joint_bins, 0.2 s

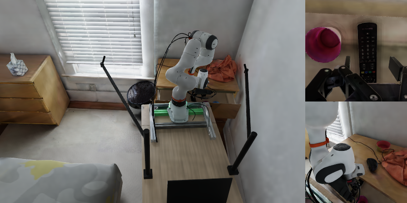R joints -43 31 -11 -159 -32 192 -17, 223 -241 -87, 0 -1 -100, 8 100 -1, 67. Camera -1206 252 1310, 71 -2 -71, -3 -100 0

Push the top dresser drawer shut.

93 96 168 127 140 82 120 192
